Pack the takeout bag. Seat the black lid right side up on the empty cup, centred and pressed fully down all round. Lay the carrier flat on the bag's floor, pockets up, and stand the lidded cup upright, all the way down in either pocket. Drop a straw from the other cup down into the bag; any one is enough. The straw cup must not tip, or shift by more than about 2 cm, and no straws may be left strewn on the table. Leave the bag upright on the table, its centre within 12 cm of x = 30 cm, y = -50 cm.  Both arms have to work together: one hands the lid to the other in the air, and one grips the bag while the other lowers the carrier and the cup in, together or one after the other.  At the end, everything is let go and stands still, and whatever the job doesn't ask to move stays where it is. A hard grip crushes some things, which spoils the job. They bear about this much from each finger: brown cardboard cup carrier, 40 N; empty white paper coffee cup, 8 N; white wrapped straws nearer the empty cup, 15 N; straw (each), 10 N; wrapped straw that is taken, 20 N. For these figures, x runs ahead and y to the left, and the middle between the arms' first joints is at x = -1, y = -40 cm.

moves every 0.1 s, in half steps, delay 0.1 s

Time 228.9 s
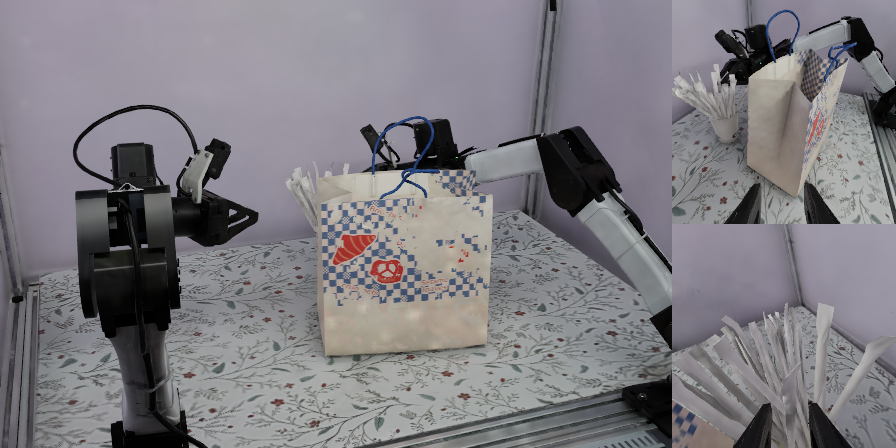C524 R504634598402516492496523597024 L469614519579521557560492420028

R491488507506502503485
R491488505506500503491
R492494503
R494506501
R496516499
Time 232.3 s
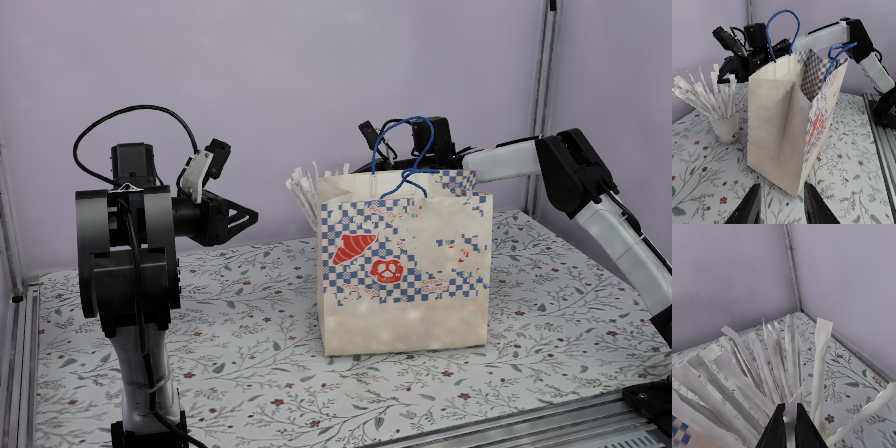C524 R503632599401514493496521598005 L469614519579521557560492420028

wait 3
R502482502
R505462507
R506434513498504498500
R506406515500506498500
R507382521502518498500
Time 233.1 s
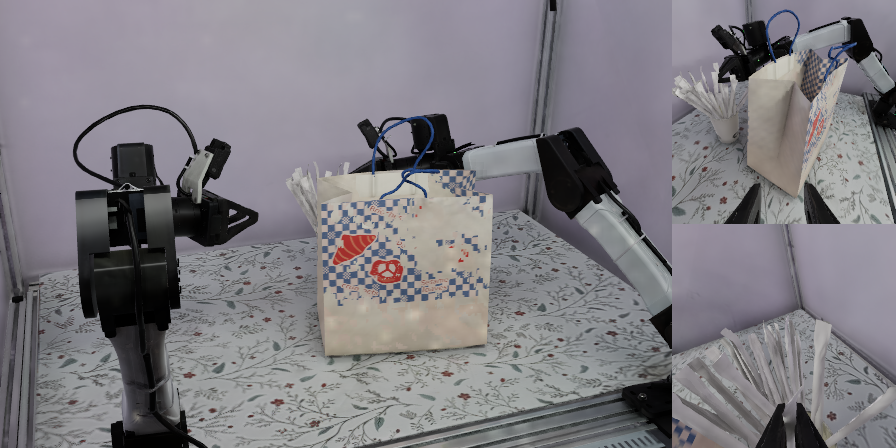C524 R503630599402516493497523597005 L469614519579521557560492420028

R513368526502528498500
R516368528501542494500
R516358528501548494500
R519346523507550495500
R522340513511548495500
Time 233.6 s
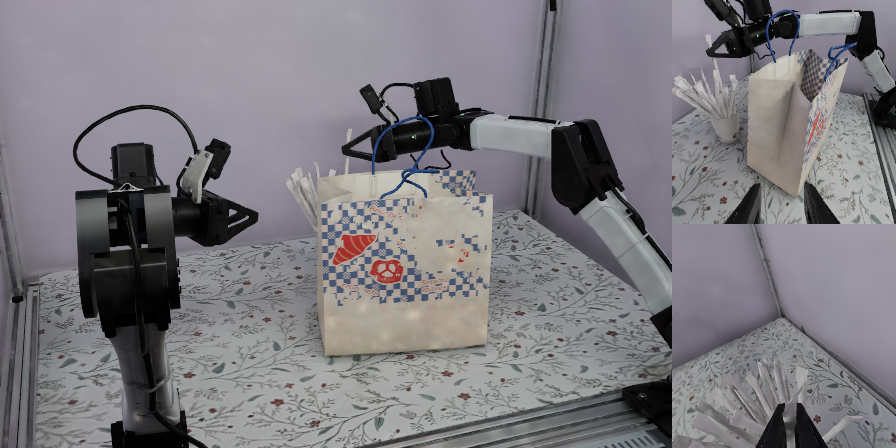C524 R505614605403522510515523596005 L469614519579521557560492420028

R526342483519538496500
R533344464525530497500
R538354445528518502500
R539346433533512507500
R537344420533506512500
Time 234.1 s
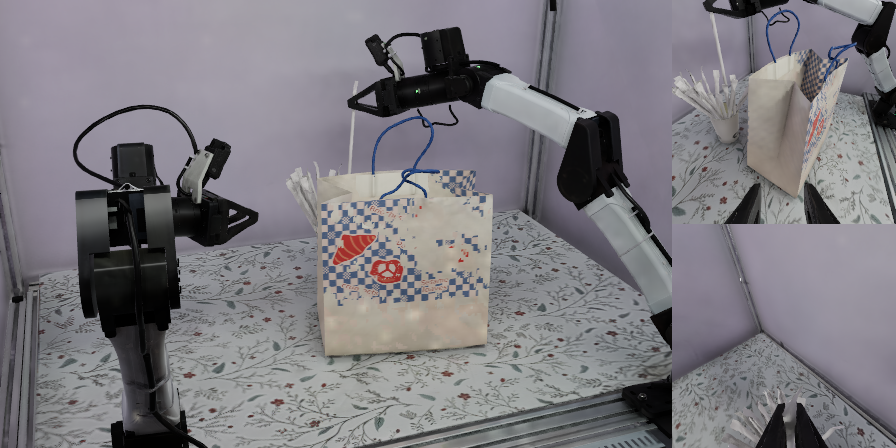C524 R508590600407523528532514594005 L469614519579521557560492420028

R532350411530502516500
R526368401520498519500
R520382398513496522500
R515400403507496521500
R514406411505494523500
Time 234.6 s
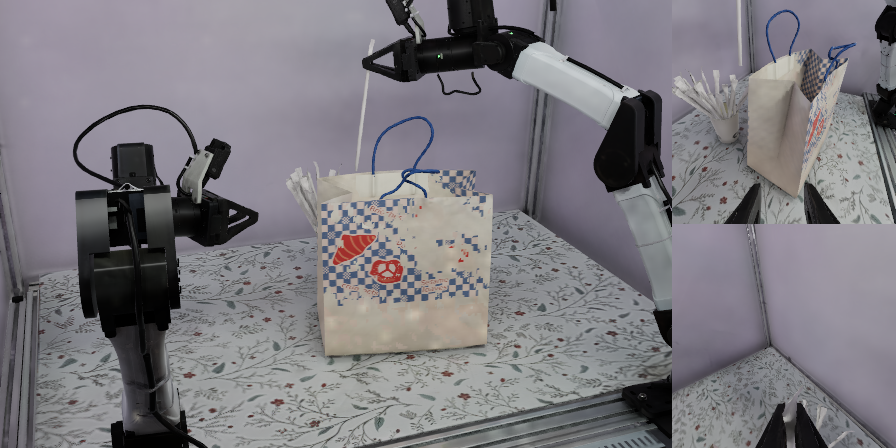C524 R513569581405515528529506595005 L469614519579521557560492420028

R515414419503494523500
R517428420504494519500
R517440418504492515500
R515446417505492511500
R512448439507494511500
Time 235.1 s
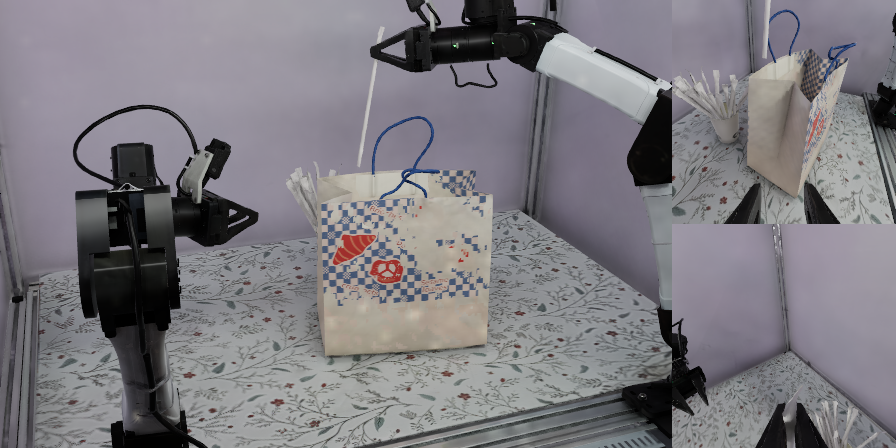C524 R516562564403512521522508597005 L469614519579521557560492420028

R513460451507496507500
R511478461508496503500
R509490465506496499500
R507490465508496499500
R506486469508498499500
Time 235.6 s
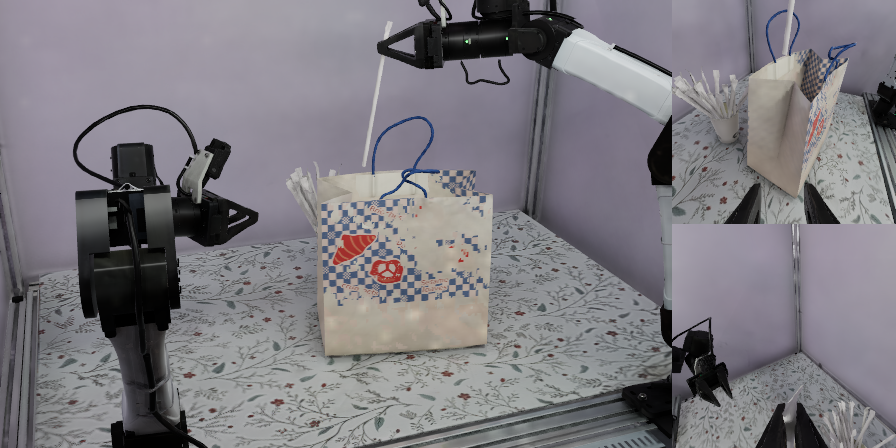C524 R518558554402511516517507598005 L469614519579521557560492420028

R505486475508498499500
R507484479508498501500
R506484483508500501500
R507484481510500501500
R505482478510498501500
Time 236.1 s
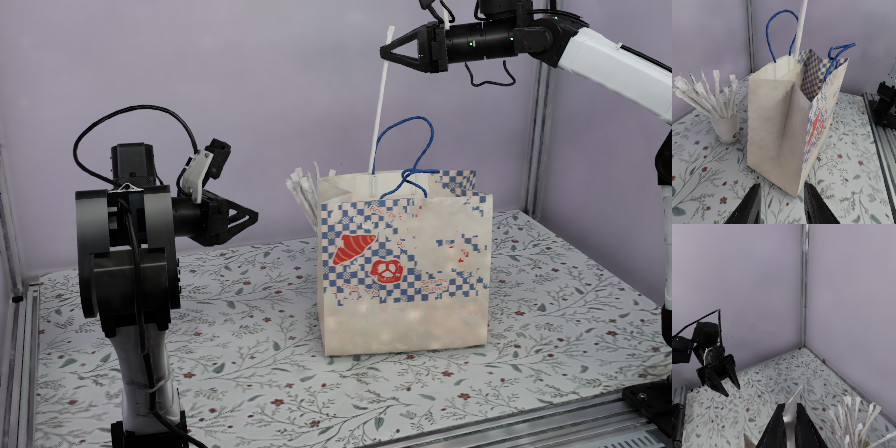C524 R519559549402514514515505599005 L469614519579521557560492420028

R504482484508500503500
R503482492507500505500
R502482498505502505500
R500482500505502505500
R500478500505502507500
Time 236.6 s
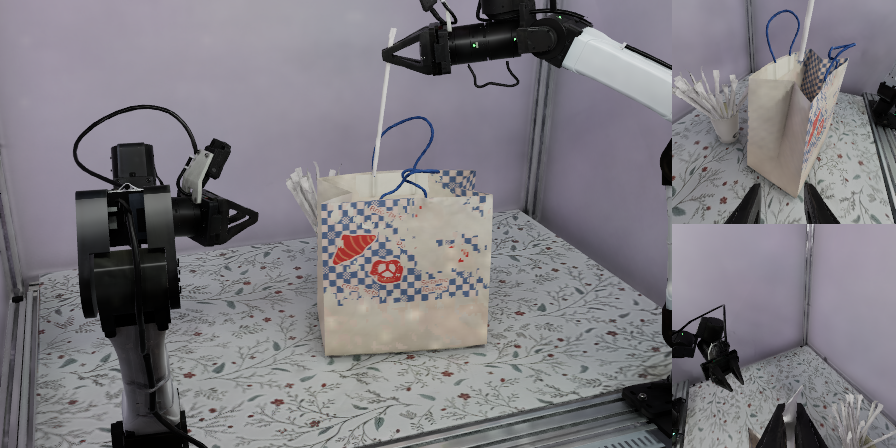C524 R519560547402515513514503599005 L469614519579521557560492420028

R500478500505502507500
R500478500505502507500
R500478498505500507500
R500478498505500507500
R500478500505500507500
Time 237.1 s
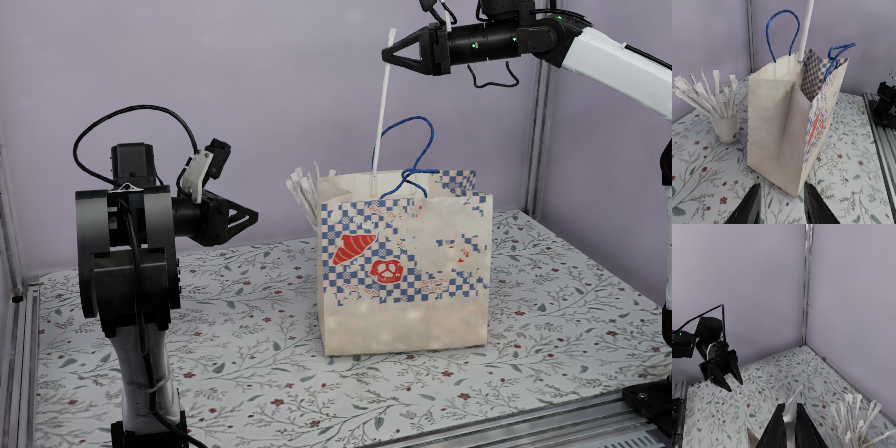C524 R519560547402516514514503599005 L469614519579521557560492420028

R502480500503500506500
R502482498
R500488500
R500494500
hold
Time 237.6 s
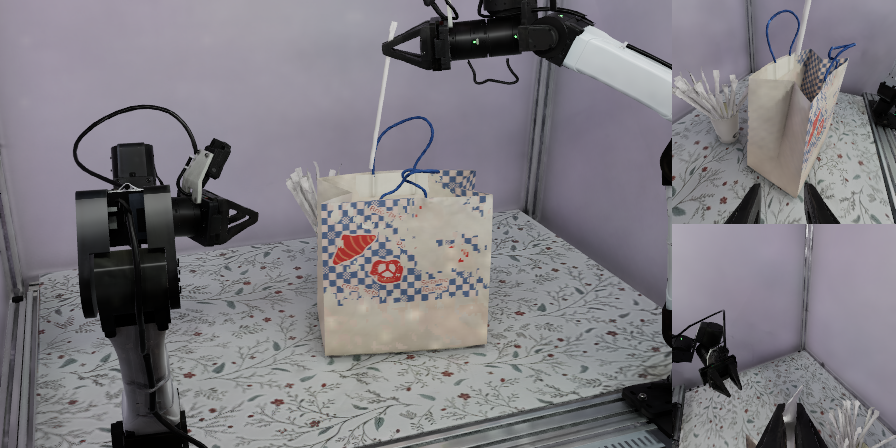C524 R519557547402512514514501599005 L469614519579521557560492420028

R498506500
R498508502
R498508502
R498508502
R498508500
R498508500
R498508502
R498508500
R498508500
R498508502
R492536499499496494500
R486566498499492490500
R482588498500490488500
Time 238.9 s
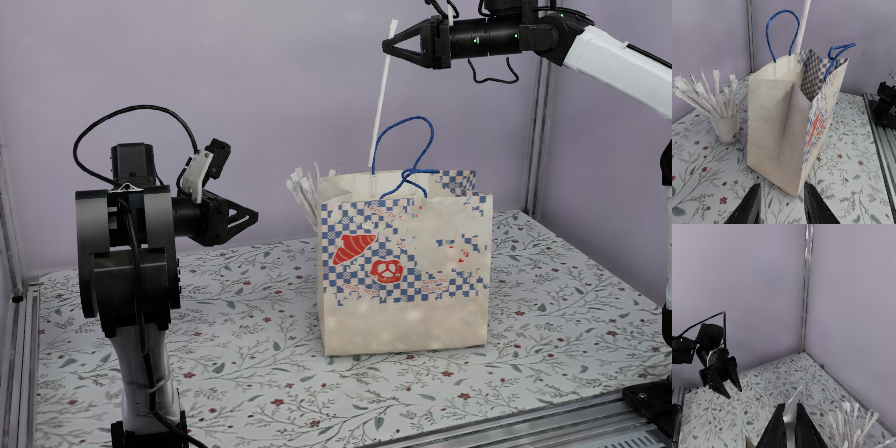C524 R519558547402513514514501599005 L469614519579521557560492420028

R482588496501486490500
R485576492505484495500
R489560488506484497500
R492556487508484499500
R492556487508484499500
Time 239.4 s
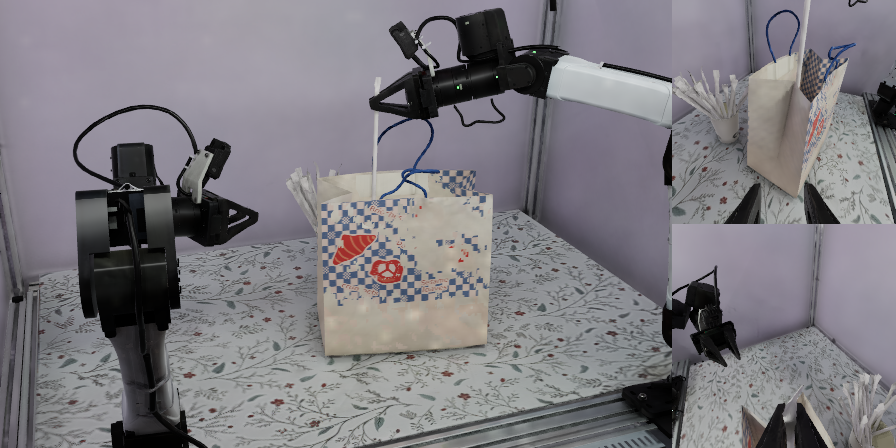C524 R515580547403525507508504600005 L469614519579521557560492420028

R493552489508486501500
R495554491508488503500
R497556494507492505500
R501534494507494505500
R503504496507494507500
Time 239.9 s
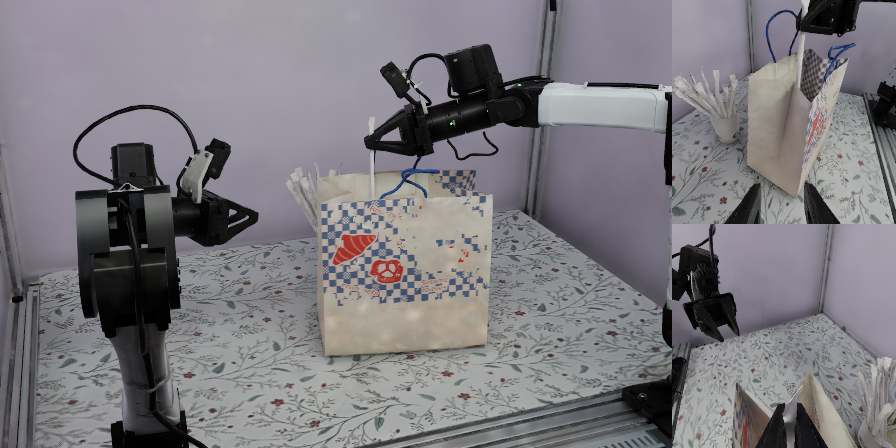C524 R513597546404529502503505600005 L469614519579521557560492420028

R503474496509496509520
R504472497509496509520
R505478495507496507514
R506480497505496507500
R505484495503496504500
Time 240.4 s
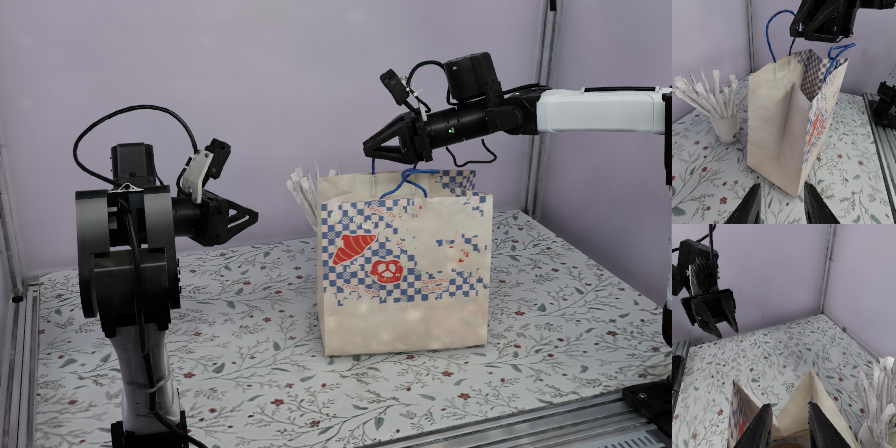C524 R513597546404527501502503600024 L469614519579521557560492420028

R503490494
hold
R500506500
R514486502
R530466502
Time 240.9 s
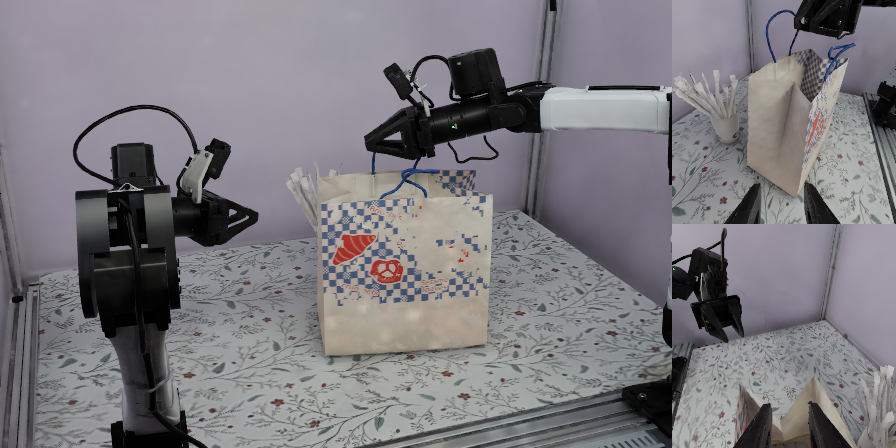C524 R513594545403525500500501600024 L469614519579521557560492420028

R544454504499504490500
R555444509498506482500
R557452512500508472500
R555478513497508463500
R551512513492510457500
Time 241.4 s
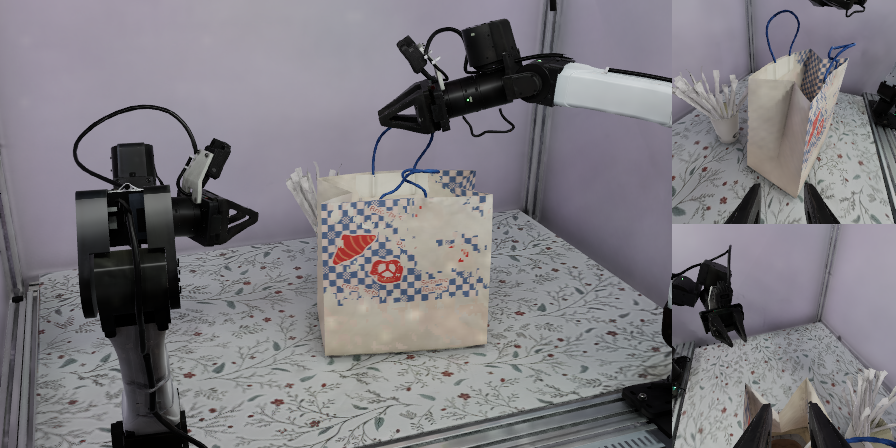C524 R520582545404527501501498600024 L469614519579521557560492420028

R534540515489510460500
R525560522487510460500
R517570524487510460500
R519558527489512462500
R521542525492512467500
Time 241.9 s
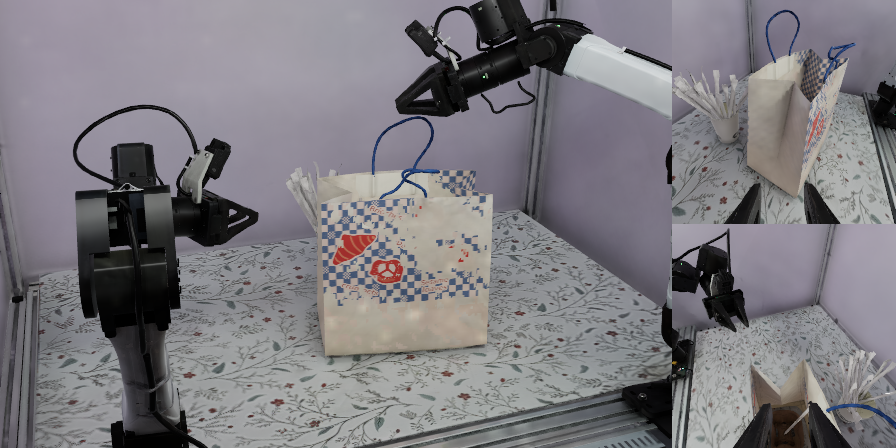C524 R525580545409540503502498600024 L469614519579521557560492420028

R525536524492510469500
R523536523492510469500
R517542522492510473500
R511548520491508477500
R508548517492508481500
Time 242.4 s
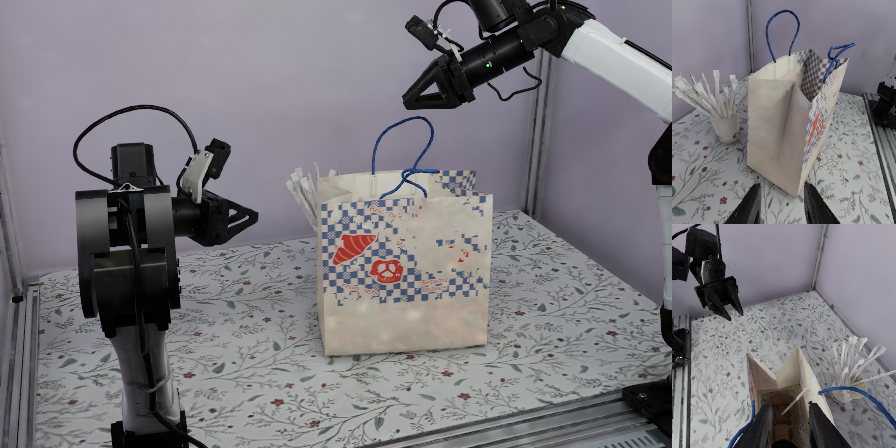C524 R529579546413549505505498600024 L469614519579521557560492420028

R504540517494506485500
R502536518494506487500
R500536518494506487500
R500532516496506487500
R498522512497504492500
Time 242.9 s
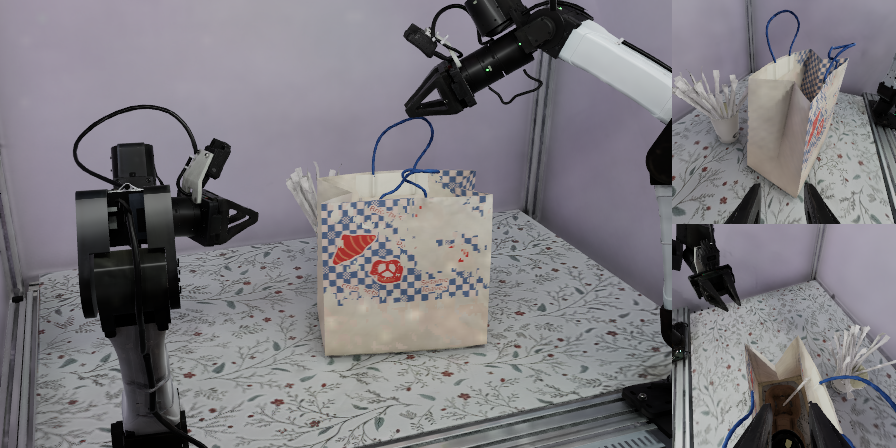C524 R529583547416553505506500600024 L469614519579521557560492420028

R501506506
R502492500
R502488498
R500490498
R500494498
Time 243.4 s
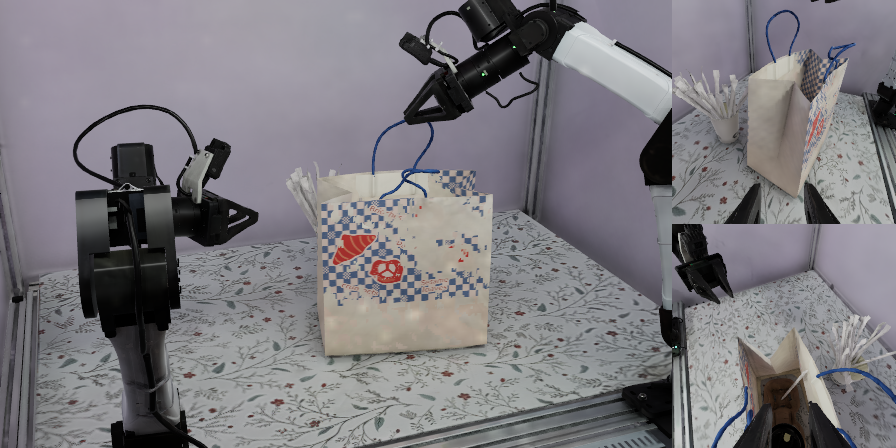C524 R529585549418556506508501600024 L469614519579521557560492420028

R500494498
R500496498
R500496498
R500496498
R500496498
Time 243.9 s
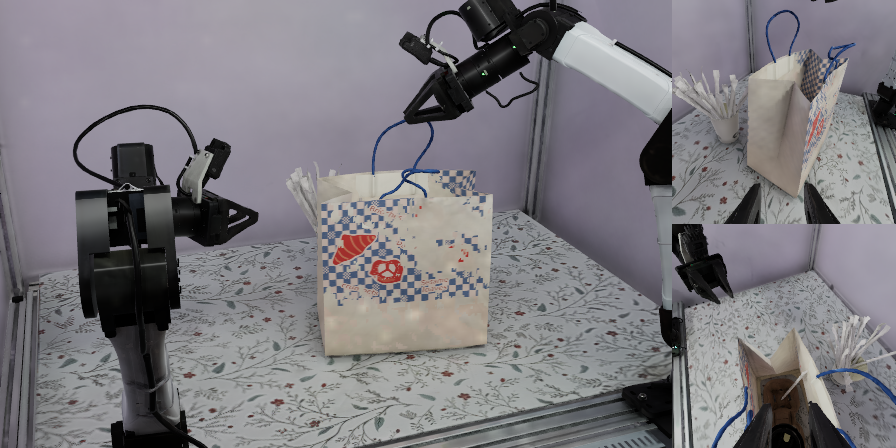C524 R529585549417556506508501600024 L469614519579521557560492420028

R500496498
R500496498
R500496498
R500496498
R500496498
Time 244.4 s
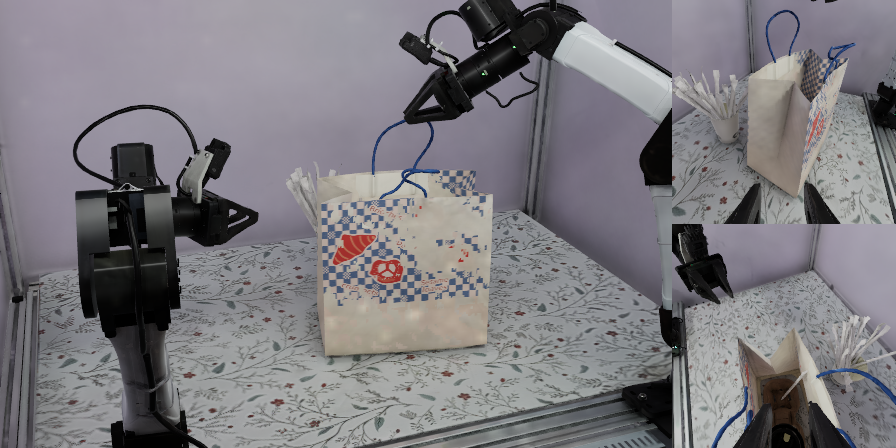C524 R529585549417556506508501600024 L469614519579521557560492420028

R500496498
R500496498
R500496498
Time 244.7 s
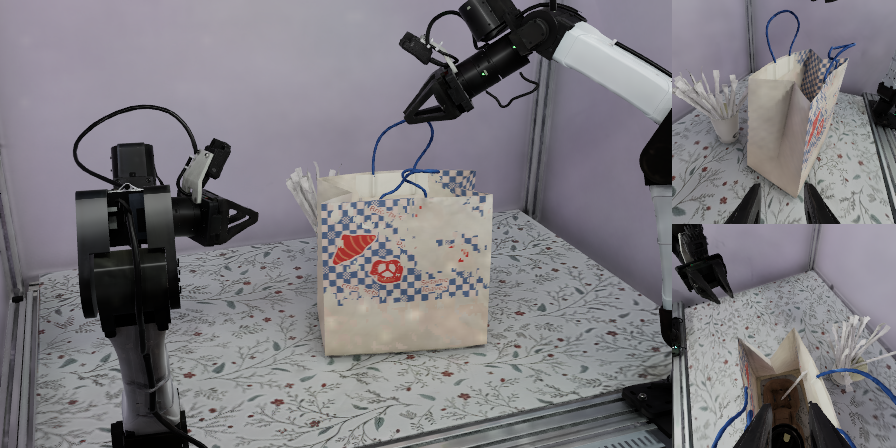C524 R529585549417556506508501600024 L469614519579521557560492420028

done
